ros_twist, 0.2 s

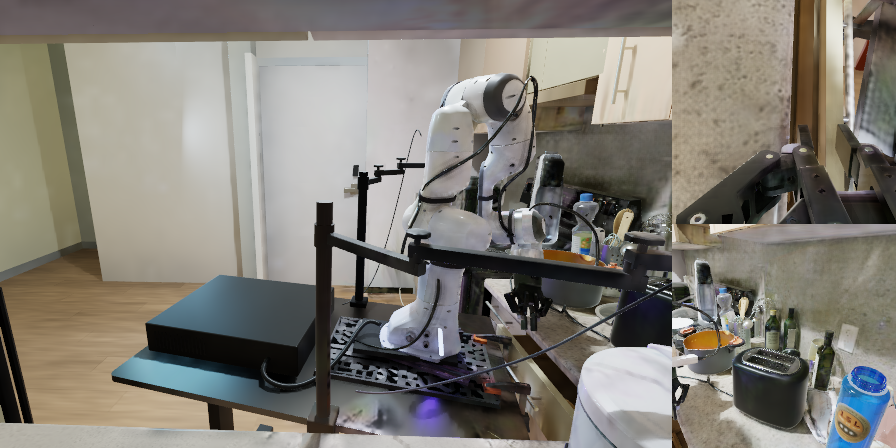R 259 88 173, -1 -55 -84, -95 -25 17, 24. Camera -57 -921 687, -23 94 -23, 97 24 0

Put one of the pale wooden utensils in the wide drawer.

twist: {linear: {x: 0.005, y: 0.006, z: 0.128}, angular: {x: 0.01, y: -0.04, z: -0.03}}
gripper: {position: 0.024}
